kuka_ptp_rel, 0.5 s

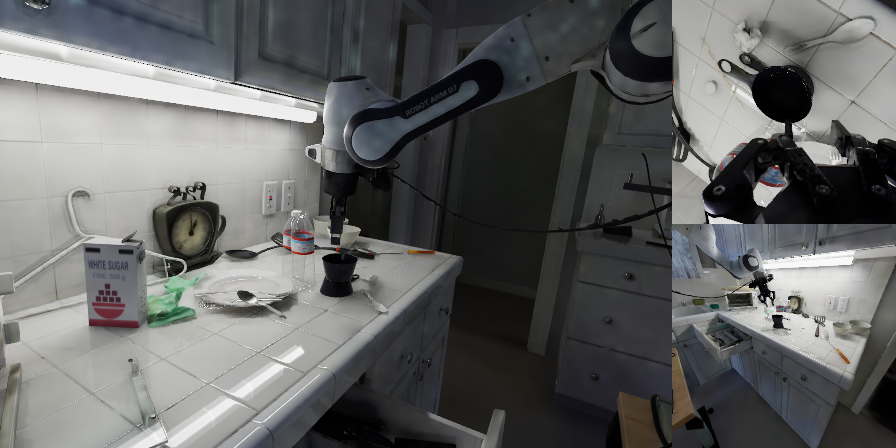R joints -9 27 10 -90 -24 126 -19, 728 -55 164, 18 -25 -95, -52 80 -30, 42. Camera 265 663 371, 53 -82 -21, -83 -55 6

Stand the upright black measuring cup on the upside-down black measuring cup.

PTP_REL {A1 0.05, A2 0.09, A3 -0.02, A4 -0.09, A5 -0.29, A6 0.13, A7 0.31}
GRIP(42.2)
